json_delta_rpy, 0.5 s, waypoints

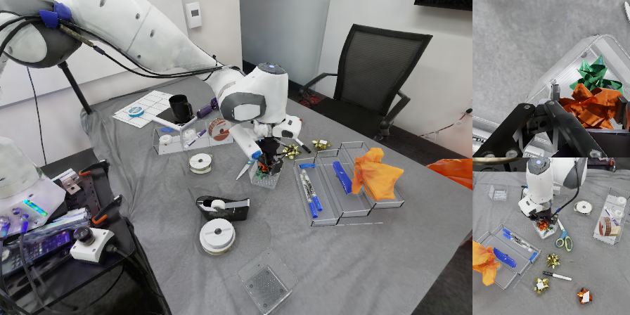R 639 -317 55, -1 1 -100, 22 97 1, 53. Camera 263 -724 617, 40 62 -67, 81 -58 -6

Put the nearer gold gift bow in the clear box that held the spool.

{"arm": {"position": {"x": 1.5, "y": -1.0, "z": 1.5}, "rotation": {"roll": -0.1, "pitch": -0.2, "yaw": 0.0}, "grip": 0.75}}
